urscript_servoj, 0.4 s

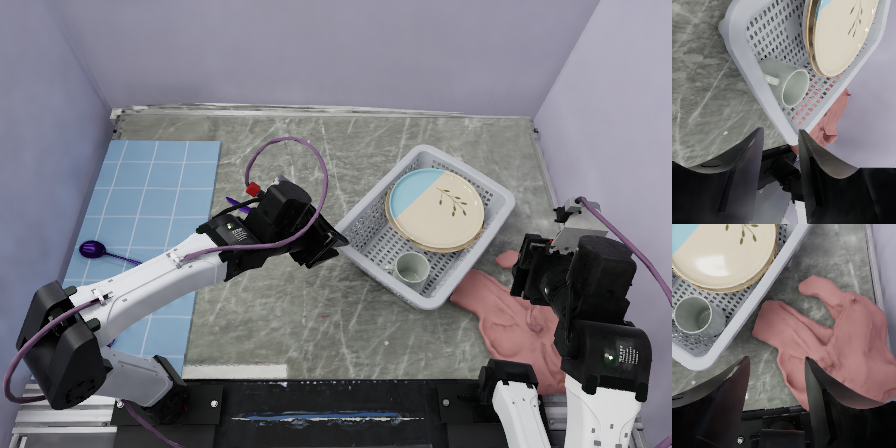R joints -9 33 64 -66 -2 -1, 157 -323 280, 82 -9 -57, -11 -99 -1, 46. L joints -47 80 62 -26 -1 -79, 247 -8 197, 50 -52 -69, 32 -63 71, 29. Camera -171 7 961, 52 -2 -86, -1 -100 2
servoj([-0.1511, 0.5754, 1.1110, -1.1436, -0.0361, -0.0183]) # right
rq_move(118) # right
servoj([-0.8234, 1.3917, 1.0892, -0.4546, -0.0113, -1.3771]) # left
rq_move(169) # left

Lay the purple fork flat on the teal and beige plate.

servoj([-0.5243, 1.0361, 0.8538, -0.7712, 0.0885, -0.7015]) # left
rq_move(166) # left
